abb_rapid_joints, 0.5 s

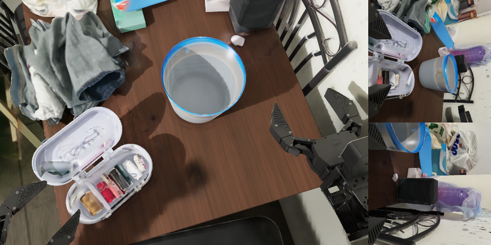R joints 49 -9 -6 -147 -10 17 3, 376 -243 141, 96 11 -27, 11 -99 0, 108. L joints 75 38 37 -135 25 -10 -35, 253 244 134, 64 -65 -40, -75 -64 -16, 77. Camera 159 29 777, 29 -5 -95, -18 -98 0
T_ROB_R: MoveAbsJ [49.5,-8.5,-6.2,-146.5,-9.8,16.8,2.6], vmax, fine, tool0;
T_ROB_R: g_MoveTo 107.8;
T_ROB_L: MoveAbsJ [74.5,37.9,37.4,-135.2,25.2,-10.3,-34.5], vmax, fine, tool0;
T_ROB_L: g_MoveTo 76.7;

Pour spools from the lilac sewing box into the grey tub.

T_ROB_L: MoveAbsJ [72.8,52.3,45.3,-129.0,27.3,-9.5,-49.6], vmax, fine, tool0;
T_ROB_L: g_MoveTo 58.1;
